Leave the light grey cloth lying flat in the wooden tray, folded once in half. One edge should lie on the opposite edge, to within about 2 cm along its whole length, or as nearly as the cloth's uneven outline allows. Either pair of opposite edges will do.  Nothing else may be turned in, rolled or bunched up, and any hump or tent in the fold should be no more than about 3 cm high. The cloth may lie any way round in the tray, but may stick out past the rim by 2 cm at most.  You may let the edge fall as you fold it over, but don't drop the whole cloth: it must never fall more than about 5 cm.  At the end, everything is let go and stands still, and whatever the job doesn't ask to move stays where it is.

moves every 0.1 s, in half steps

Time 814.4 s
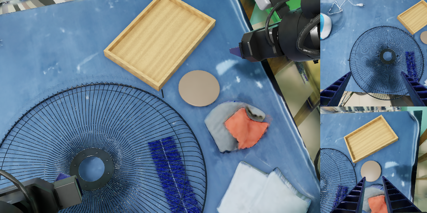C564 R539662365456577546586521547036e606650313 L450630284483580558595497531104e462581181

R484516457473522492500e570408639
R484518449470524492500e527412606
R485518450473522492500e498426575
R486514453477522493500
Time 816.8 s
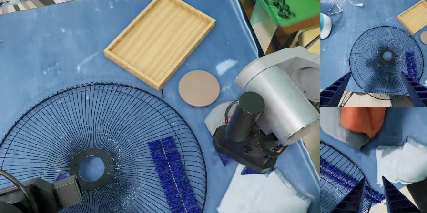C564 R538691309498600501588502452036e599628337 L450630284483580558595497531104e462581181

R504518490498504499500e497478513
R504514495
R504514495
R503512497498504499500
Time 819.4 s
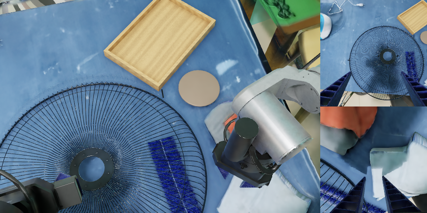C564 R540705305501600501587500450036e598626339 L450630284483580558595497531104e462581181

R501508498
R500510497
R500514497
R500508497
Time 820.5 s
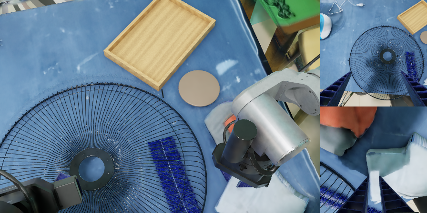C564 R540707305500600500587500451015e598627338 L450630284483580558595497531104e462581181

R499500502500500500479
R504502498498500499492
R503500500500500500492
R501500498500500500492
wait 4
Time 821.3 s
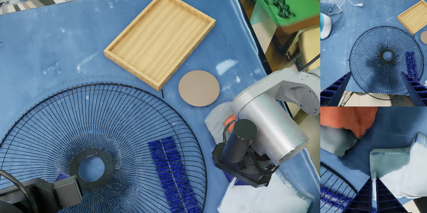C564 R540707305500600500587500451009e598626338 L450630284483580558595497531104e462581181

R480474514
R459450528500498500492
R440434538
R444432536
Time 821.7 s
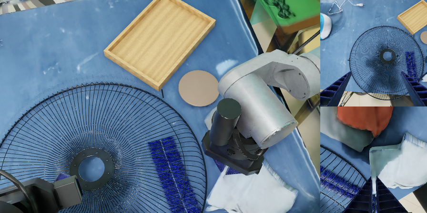C564 R533698310501600500587499451009e594622340 L450630284483580558595497531104e462581181

R466422523
R485416511
R518436489
R542456476
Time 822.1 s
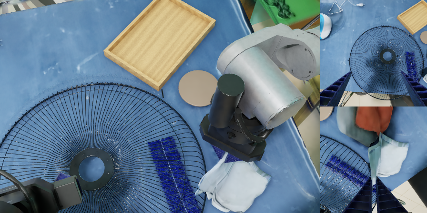C564 R532684311501600501587500451009e591615342 L450630284483580558595497531104e462581181

R540476476
R537500476e525480514
R549520471e532486512
R544518477
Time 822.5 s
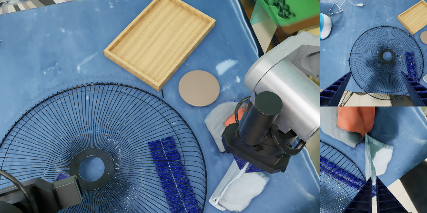C564 R543684305501600500587499451009e598614345 L450630284483580558595497531104e462581181

R540526476
R541538475498500499492
R538534475
R534532479
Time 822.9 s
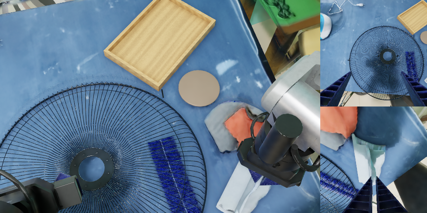C564 R550690301502600500587498451009e602617344 L450630284483580558595497531104e462581181

R534534479e524510497
R535534478497498497492e521510497
R521518489
R515516492
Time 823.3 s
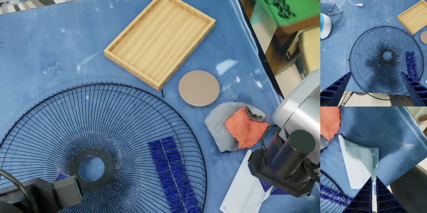C564 R556697298503600499587497452009e606620343 L450630284483580558595497531104e462581181

R514516491
R518516489
R512514492
R508512494
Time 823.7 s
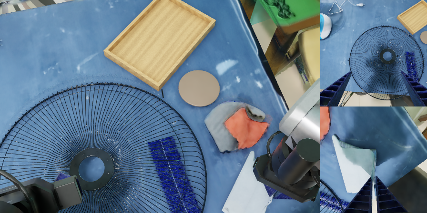C564 R560700296503600499588497452009e608621343 L450630284483580558595497531104e462581181

R508508494
R507506495
R507508495
R505508497
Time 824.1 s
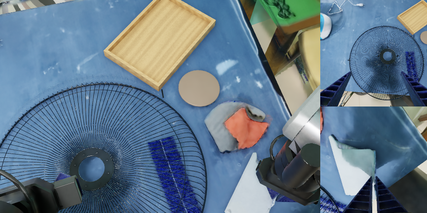C564 R561702295503600499588497452009e610622342 L450630284483580558595497531104e462581181

R504506495
hold
hold
hold
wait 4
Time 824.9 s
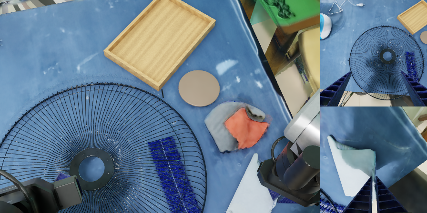C564 R562703295503600499588497452009e610623342 L450630284483580558595497531104e462581181

R500500500498500499522
R500500500498500499522
R499500502500500500516
hold
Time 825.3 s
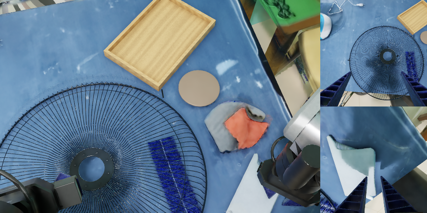C564 R562703294503600498587496452029e610623342 L450630284483580558595497531104e462581181

hold
hold
hold
R502504501
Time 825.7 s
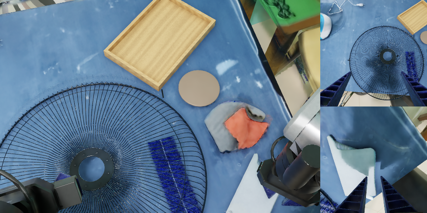C564 R562703294503600498588497452029e610623342 L450630284483580558595497531104e462581181

R502510501
R503514503
R504510501
R504508501
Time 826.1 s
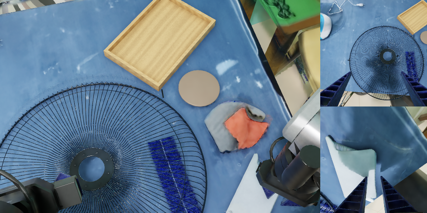C564 R562704295503600498588497452029e610623342 L450630284483580558595497531104e462581181

R503512503
R506514502
R506510502
R500500500
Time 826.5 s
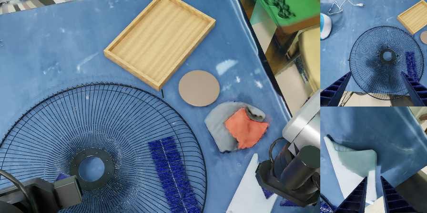C564 R561705295502600498588497452029e611624341 L450630284483580558595497531104e462581181

R500500500500500500500
R502500501
hold
R502500501500500500471
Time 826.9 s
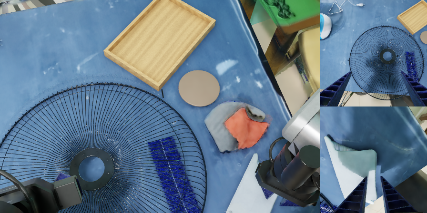C564 R561705295502600498588497452023e611623341 L450630284483580558595497531104e462581181

R502500501500500500471
R503502500500500500484
R503502500501500498490
R503502500501500498491
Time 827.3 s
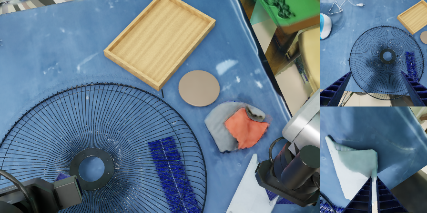C564 R561705295502600498588498452010e611623342 L450630284483580558595497531104e462581181

R504502501500500500491
R500478503
R496452505
R480434514
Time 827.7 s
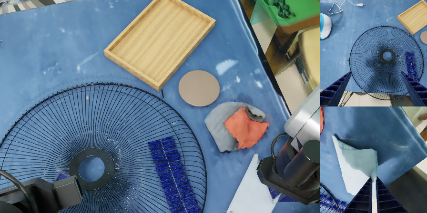C564 R561699295503600498588497452009e609620343 L450630284483580558595497531104e462581181

R466428521
R448432532
R437440535
R459466525
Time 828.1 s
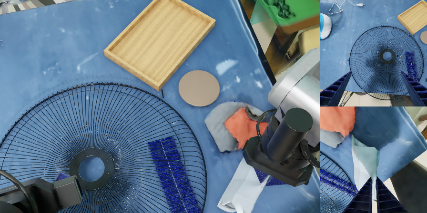C564 R551686301502600498588497453009e603614346 L450630284483580558595497531104e462581181

R486490509
hold
hold
hold
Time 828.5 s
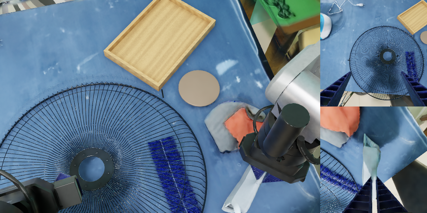C564 R550685301502600498588498452009e602612346 L450630284483580558595497531104e462581181

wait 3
R494476522502502501492
R484454542505502504492
R476452561509502511492
R477460562508502512492
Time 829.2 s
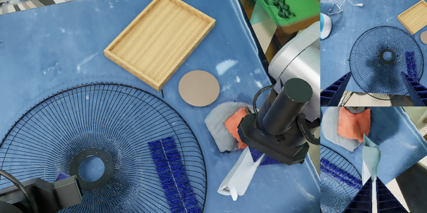C564 R547678310498600502588502452009e605607348 L450630284483580558595497531104e462581181

R480464562506504511492
R484476539505502507492
R486482541505502510492
R482480556506502511492
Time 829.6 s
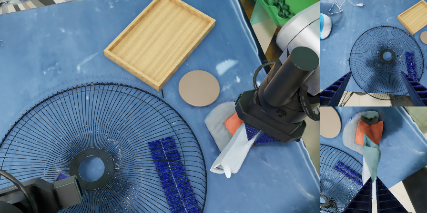C564 R544673320492600505587510451009e609603349 L450630284483580558595497531104e462581181

R481478571508504512492
R486486543505504510492
R485488545506504508492
R480488559508502512492
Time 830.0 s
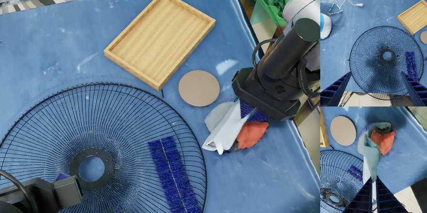C564 R541670330485598510585518451009e614600349 L450630284483580558595497531104e462581181

R478484574509504514492
R489492543506504508492
R485492545505504510492
R480492559506502511492
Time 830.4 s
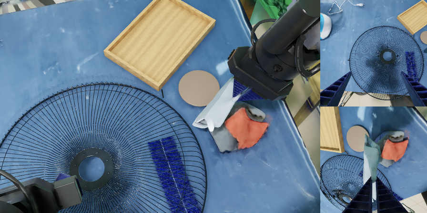C564 R537668341478596515583527450009e618599349 L450630284483580558595497531104e462581181

R478490574509504514492
R487494545505504510492
R487498545506504508492
R477496560508502512492
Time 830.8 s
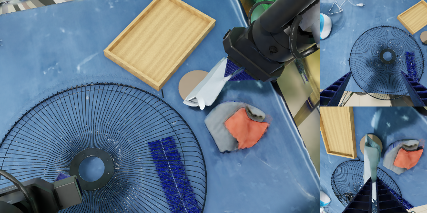C564 R533667352471594520579535450009e621599349 L450630284483580558595497531104e462581181

R476496572508504512492e510518495
R488498548506504508492e505516497
R484500542505504510492
R475500558506502511492
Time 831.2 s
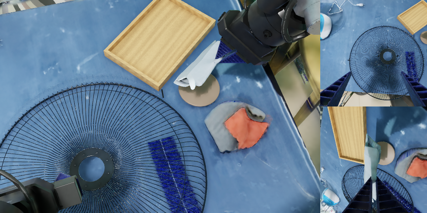C564 R529667363465590525576543451009e622602348 L450630284483580558595497531104e462581181

R475500571508504512492
R485500545506502508492
R483502544506502508492
R471504557506502511492
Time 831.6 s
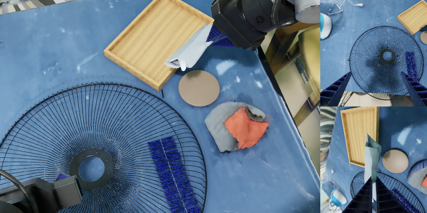C564 R525667374459586529572551452009e621603348 L450630284483580558595497531104e462581181

R472506568508504512492
R483502544505504507492e493522496
R483506541505502507492e487526497
R469510553506502511492
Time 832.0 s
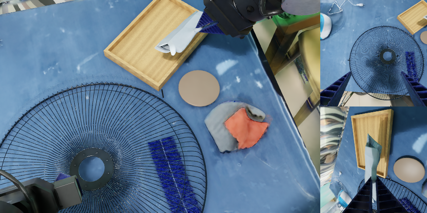C564 R520668383454583533569556454009e619607348 L450630284483580558595497531104e462581181

R469514566506504511492
R480506541505502507492
R479508540503502505492
R462514549506502508492
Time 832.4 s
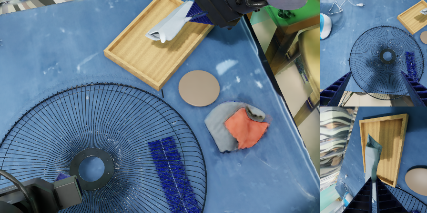C564 R514671394450578537564562455009e613611347 L450630284483580558595497531104e462581181

R457518558505504510492
R475512537503502505492
R476520530503502505492
R463534534506500508492
